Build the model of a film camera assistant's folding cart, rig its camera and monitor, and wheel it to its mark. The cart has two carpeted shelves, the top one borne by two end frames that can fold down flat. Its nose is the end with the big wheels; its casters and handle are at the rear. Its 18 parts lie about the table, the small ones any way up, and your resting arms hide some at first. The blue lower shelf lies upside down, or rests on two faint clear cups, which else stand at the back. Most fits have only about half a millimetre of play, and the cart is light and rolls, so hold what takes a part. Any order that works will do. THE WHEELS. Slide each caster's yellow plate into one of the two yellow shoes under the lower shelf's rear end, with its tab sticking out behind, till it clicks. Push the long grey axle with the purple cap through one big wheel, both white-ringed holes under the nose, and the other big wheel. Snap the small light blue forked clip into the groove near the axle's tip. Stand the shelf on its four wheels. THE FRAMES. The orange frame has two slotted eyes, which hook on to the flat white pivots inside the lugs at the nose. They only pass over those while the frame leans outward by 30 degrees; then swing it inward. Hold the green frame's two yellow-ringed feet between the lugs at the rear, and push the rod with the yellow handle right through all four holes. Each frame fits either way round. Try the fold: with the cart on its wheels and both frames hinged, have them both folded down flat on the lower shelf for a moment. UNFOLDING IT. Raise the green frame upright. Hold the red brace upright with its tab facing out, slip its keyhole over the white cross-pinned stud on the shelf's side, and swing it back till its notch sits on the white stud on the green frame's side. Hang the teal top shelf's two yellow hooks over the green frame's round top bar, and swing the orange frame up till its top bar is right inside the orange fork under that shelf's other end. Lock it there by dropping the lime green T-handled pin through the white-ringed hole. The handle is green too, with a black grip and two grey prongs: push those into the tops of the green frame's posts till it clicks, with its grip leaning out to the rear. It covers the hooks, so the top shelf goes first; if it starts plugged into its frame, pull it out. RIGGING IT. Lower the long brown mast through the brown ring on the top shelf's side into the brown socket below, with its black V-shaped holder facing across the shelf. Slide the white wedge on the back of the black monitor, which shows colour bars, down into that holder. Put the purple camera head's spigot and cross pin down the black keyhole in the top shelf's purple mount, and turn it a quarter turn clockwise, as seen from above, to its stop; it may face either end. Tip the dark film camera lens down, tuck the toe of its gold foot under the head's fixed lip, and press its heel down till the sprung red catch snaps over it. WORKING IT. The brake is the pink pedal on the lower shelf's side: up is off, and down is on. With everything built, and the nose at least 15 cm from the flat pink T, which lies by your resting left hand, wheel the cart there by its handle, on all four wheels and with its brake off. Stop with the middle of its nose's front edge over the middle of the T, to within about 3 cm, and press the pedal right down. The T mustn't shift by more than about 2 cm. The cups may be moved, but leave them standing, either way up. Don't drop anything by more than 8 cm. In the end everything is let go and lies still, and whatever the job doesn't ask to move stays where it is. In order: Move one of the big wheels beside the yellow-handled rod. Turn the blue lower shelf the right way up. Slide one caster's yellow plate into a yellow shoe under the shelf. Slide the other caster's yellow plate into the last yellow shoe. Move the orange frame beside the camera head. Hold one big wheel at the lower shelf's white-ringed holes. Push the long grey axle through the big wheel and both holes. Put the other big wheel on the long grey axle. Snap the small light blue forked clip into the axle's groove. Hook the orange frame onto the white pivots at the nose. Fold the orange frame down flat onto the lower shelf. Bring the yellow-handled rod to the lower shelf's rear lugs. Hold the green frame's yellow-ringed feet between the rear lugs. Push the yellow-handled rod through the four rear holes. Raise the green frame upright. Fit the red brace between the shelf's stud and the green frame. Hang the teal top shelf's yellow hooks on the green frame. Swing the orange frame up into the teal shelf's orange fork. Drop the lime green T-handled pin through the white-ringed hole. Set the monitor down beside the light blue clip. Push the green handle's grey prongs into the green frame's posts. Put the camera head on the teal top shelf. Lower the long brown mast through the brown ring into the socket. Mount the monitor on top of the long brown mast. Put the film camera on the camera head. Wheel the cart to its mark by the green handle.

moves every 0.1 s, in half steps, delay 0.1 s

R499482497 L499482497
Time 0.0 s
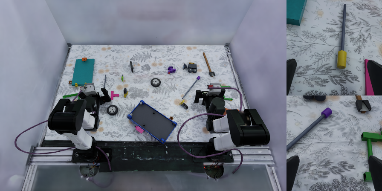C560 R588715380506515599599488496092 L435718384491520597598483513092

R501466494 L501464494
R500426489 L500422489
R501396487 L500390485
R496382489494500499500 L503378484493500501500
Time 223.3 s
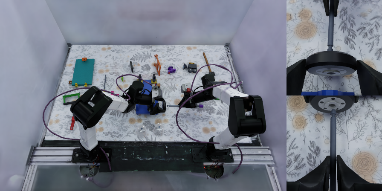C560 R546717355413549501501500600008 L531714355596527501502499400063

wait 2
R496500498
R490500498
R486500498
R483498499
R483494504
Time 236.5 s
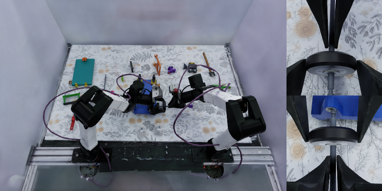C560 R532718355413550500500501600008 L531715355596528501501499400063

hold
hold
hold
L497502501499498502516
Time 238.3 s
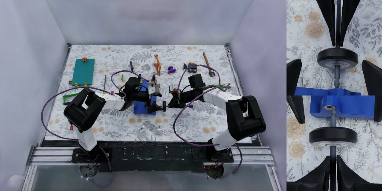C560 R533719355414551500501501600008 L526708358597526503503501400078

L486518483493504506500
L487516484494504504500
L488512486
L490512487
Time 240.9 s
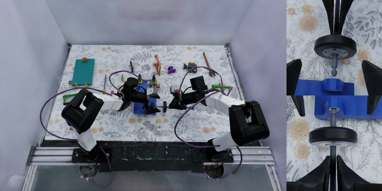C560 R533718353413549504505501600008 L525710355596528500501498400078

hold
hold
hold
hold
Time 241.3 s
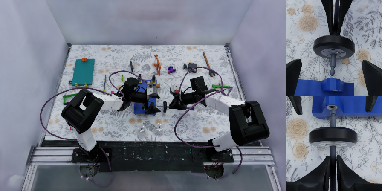C560 R533718354413550505506500600008 L525710355596528500501498400078

hold
R500504496
R498506495
R498504495
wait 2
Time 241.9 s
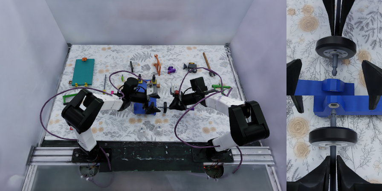C560 R534719353413550505506501600008 L525710355596528500501498400078

hold
R494498499
R488498502
R486498503
R486498503
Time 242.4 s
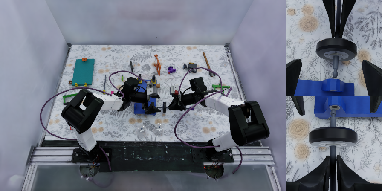C560 R532718353413550504505501600008 L525710355596528500501498400078

R485500504
R485500504
R488500503
R492500503
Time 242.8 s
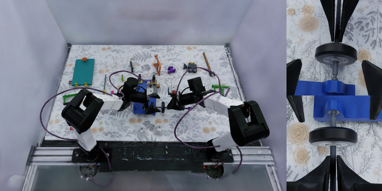C560 R530718353414550504505500600008 L525710355596528500501498400078

R497502503
R498502504
R498500504
R498500504
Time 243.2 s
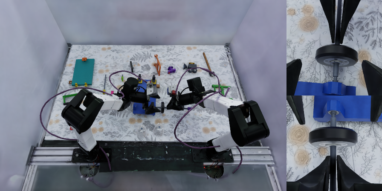C560 R530718353414550505506501600008 L525710355596528500501498400078

R498500504
hold
hold
hold
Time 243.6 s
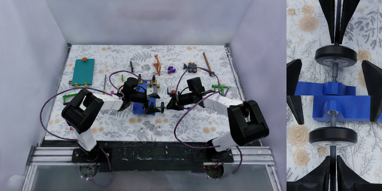C560 R530719353413550505506501600008 L525710355596528500501498400078

hold
L484502502501500503469
L467502501500502504469
L438506502500504509477
L419506496500508511500
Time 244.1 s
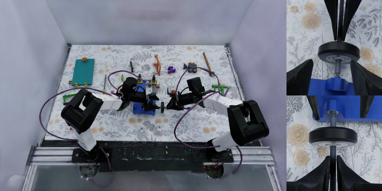C560 R530719353413550504506501600008 L521710357596530503503499400047

L423506486500510511500
L420512478497514512500
L418518473494516515500
L414518472492516514500
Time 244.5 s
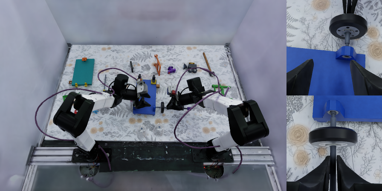C560 R530719353413550504505501600008 L508711360594534504503502400047

L418512473493516512500
L435500474494518508500
L449492476496518505500
L460490476497516503500
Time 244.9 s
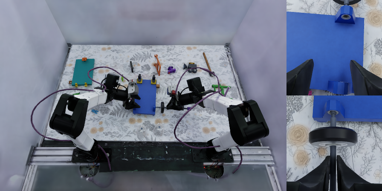C560 R530719353413550504505501600008 L496714360591542501501501400047

L469492476496514500500
L480490476494512498500
L487488479494510498500
L490486483493510495500
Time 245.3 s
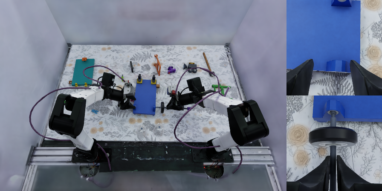C560 R530719353413550504505501600008 L491715358589545499498501400047

L488484486493508495500
L488484488493508495500
L488486488493508495500
L493488486492508494500
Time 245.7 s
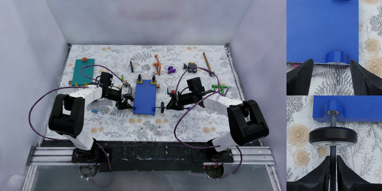C560 R530719353413550504505501600008 L488714358589546498497503400047

L497490486492506494500
L505490485490506493500
L506490485490506493500
L507490488490504493500
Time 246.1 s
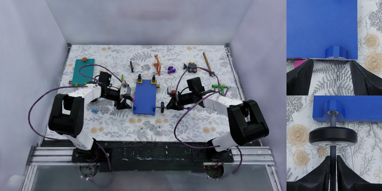C560 R530719353413550504505501600008 L487714358589546497496503400047

L507488488490504493500
L508490492492504492500
L506492492493502495500
L502496494
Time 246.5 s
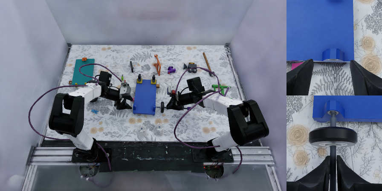C560 R530719353413550504505501600008 L487713357590544494494500400047

hold
hold
hold
hold
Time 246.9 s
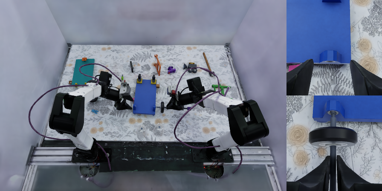C560 R530719353413550504505501600008 L488713356590543494494498400047

hold
L507510503
L512518503
L515524505
L515530500
L516532494
L517532492
